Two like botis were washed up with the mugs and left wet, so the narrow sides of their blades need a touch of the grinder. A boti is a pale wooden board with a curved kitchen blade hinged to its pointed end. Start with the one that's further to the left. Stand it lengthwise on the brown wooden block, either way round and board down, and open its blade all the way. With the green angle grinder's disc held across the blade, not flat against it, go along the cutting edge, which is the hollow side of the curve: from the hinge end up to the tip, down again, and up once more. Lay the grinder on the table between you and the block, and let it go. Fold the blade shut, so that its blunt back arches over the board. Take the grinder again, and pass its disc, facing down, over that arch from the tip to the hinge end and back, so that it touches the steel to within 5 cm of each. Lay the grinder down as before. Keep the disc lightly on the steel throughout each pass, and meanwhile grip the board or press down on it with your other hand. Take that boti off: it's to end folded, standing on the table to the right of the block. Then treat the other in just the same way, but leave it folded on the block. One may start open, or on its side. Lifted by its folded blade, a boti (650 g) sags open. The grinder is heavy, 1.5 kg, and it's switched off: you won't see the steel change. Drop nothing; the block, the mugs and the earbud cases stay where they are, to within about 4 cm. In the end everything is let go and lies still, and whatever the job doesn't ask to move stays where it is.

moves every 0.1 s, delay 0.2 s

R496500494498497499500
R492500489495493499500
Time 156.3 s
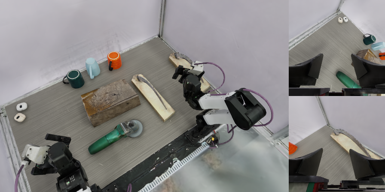C557 R557704429508503600597524491088 L405692312419536545530460586089

R486500481492489498500
R481501476490485497500
R473506467484480495500
R469509461480476493500
R466511455476473492500
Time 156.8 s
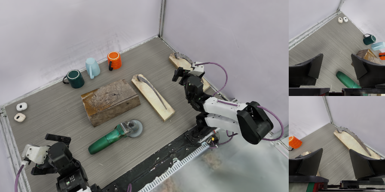C557 R555702424500506600597524499088 L405692312419536545530460586089

R467515451474472490500
R469520449473472489500
R470519447474472489500
R471514446475472491500
R471509447476472492500
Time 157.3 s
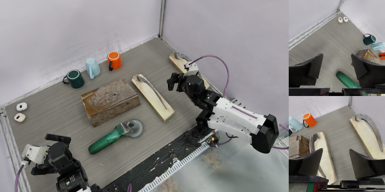C557 R540701407466529589593520529088 L405692312419536545530460586089

R472520453478475493500
R473532459480477494500
R480547475486485496500
R485555489492491499500
R491554497496496501500
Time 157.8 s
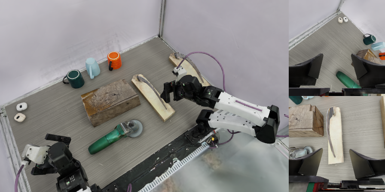C557 R530708390444554563582522553088 L405692312419536545530460586089

R491540502500498504500
R488513506503499507500
R487497508504500508500
R489490508504501507500
R493492507503501505500
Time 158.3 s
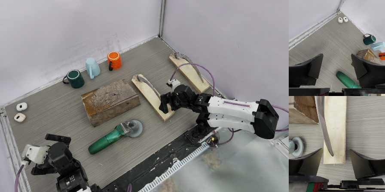C557 R529728386443562554579523557088 L405692312419536545530460586089

R496495505502501503500
R497497504502501502500
R498498503
R499499503
R501500502
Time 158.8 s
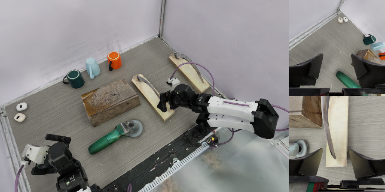C557 R527726387440558556578525557088 L405692312419536545530460586089

R502502501
R502502501
R502502501
hold
hold
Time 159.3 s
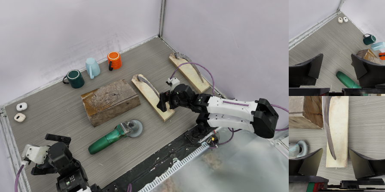C557 R526725387440557556578525557088 L405692312419536545530460586089

R499501506501501501500
R497502512502501503500
R492504515500499507500
R486505514499495512500
R488508509500495509500
R492511505501497506500
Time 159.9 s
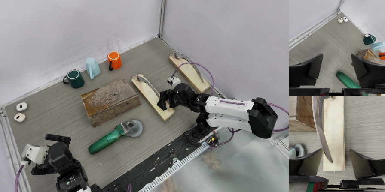C557 R527727391442557559580526554088 L405692312419536545530460586089

R490506499502499503500
R491504497502503501500
R486498496503504501500
R482493496504504501500
R484492501509504496500
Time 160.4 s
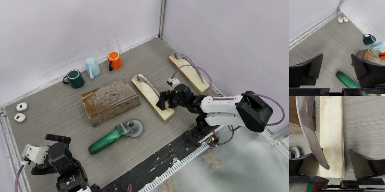C557 R526734393441556559580530552089 L405692312419536545530460586089

R486489507514504491500
R488493507515502488500
R491499506515501486500
R495502505513499488500
R497501505511498491500
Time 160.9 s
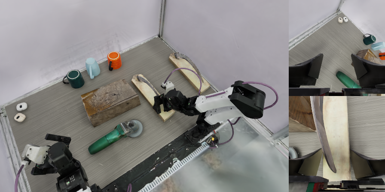C557 R522735391447556563583519553088 L405692312419536545530460586089

R501502505507498494500
R505505503503498495500
R506505501502498496474
R505504499501498496474
R506504499501499496479
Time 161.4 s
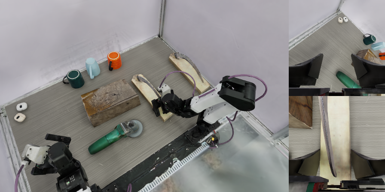C557 R522740391452557567583505556089 L405692312419536545530460586089

R505504499501499496478
R505504499501499496478
R505498498500499496490
R505492497499499496490
R505476497502499499490
R502461498506499503490
R498444500512499507490
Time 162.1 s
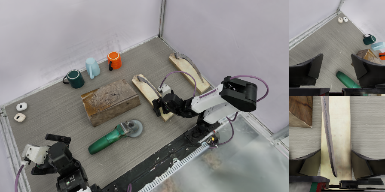C557 R523739390452558566582504557085 L405692312419536545530460586089

R492431504517500512490
R486419507520501516490
R482410510521502520490
R481402511522503522490
R482396512523505524490
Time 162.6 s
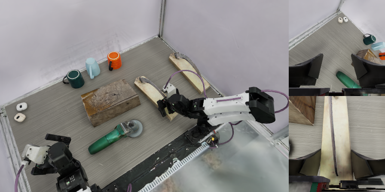C557 R528730388449552569580497561084 L405692312419536545530460586089

R484410513519506523490
R484420514515507523490
R485431514511507523490
R485437512509507522490
R483437511508506523490
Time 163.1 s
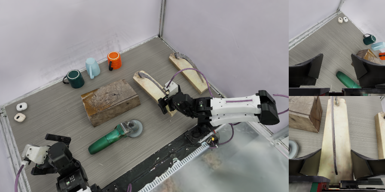C557 R527718388446541573577490563084 L405692312419536545530460586089

R482436511508506525490
R482438510508506525490
R483445509507505523490
R485458506505503518490
R488473504503501513490
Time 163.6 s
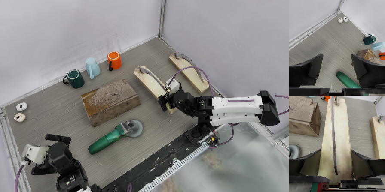C557 R527711389446535577580492560084 L405692312419536545530460586089

R490486501501499509490
R492494499500498505490
R494498498500498503490
R495501498
R497503498
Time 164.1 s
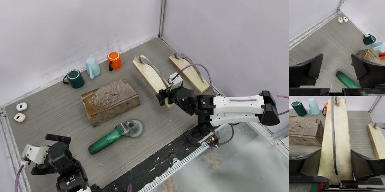C557 R524702391445524580583500556084 L405692312419536545530460586089

R498504498
R499505497
R499505497
R499505498
R500505498
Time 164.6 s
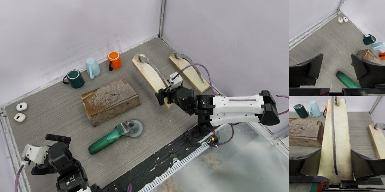C557 R523701391444522580582502557084 L405692312419536545530460586089

R500505499
R500505499
R501505499
R501505500
R501504500
R501504500
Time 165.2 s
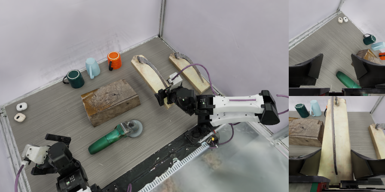C557 R523701391443523579582502558084 L405692312419536545530460586089

R501502500
R501501501
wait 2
R470486492503478503490
R438471484507456506490
R425467483508446507490
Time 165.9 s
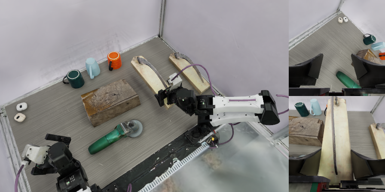C557 R523702391443523579581502558084 L405692312419536545530460586089

R423461483510444510490
R428459482510445510490
R431450482510446513490
R431442486510448516490
R433444487510448515490
